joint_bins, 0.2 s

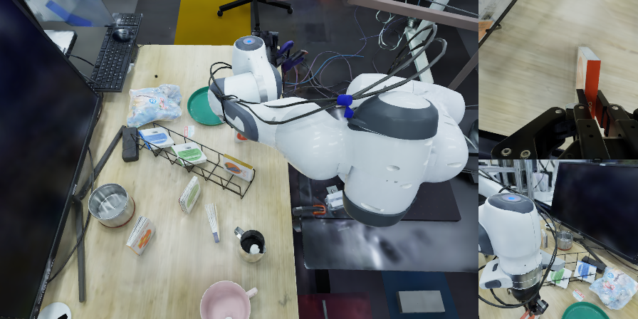R joints 76 59 -84 -152 79 119 91, 361 -134 88, 0 0 -100, 29 -96 0, 14. Camera 367 506 972, 2 -50 -87, -100 -3 0

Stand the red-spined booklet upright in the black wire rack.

138 125 109 127 111 123 111 1
